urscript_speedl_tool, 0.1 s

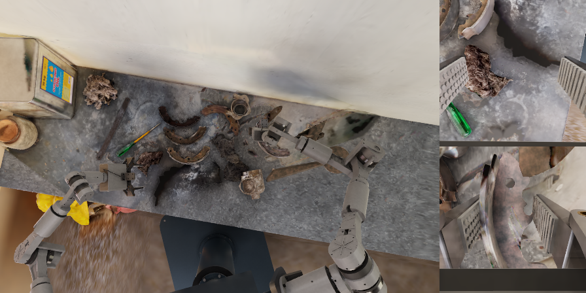R 169 1395 213, 1 97 26, 100 0 -4, 42. L -327 1309 12, 42 91 2, 5 0 -100, 78. Camera 1488, -1 99 10, 100 1 0

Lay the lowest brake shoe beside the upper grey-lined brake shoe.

speedl(in_tool([0.021, -0.001, -0.054, 0.00, 0.00, 0.00]), a=5) # right
rq_move(255) # right
speedl(in_tool([0.000, 0.000, 0.000, 0.00, 0.00, 0.00]), a=5) # left
rq_move(0) # left
